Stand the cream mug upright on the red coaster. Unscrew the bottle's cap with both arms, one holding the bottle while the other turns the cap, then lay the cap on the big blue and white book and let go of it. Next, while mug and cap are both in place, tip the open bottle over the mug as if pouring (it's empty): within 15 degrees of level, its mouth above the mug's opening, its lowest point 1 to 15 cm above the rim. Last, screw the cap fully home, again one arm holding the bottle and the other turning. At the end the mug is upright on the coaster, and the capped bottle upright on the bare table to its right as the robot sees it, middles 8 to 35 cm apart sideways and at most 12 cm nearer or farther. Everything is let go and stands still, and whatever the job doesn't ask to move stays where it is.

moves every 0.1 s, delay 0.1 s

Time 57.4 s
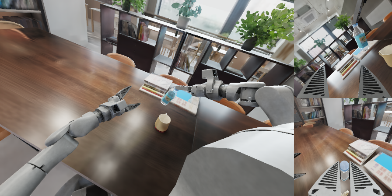C537 R569589402458555572588506547027e615571269 L504608389557499582563565457104e428593240 E473541

R536513486494495493490e522465487 L495501495
R524509492496497495490e516473490 L497502496
R525511491496496495490 L497502497
R530510488495495494490 L497501497
R537512487495495493490 L496501497
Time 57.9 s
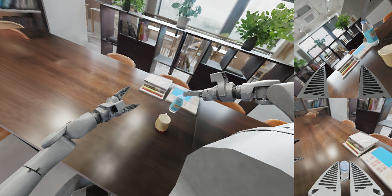C537 R583593395457565563584503554027e624558265 L503608387557499582563565457104e427593238 E473541

R524509492496496495490 L497502497
R523512492496496495490 L497502497
R527514489496495494490 L498501497
R527514490497496495490 L498501497
R520520492497497496490 L497501497
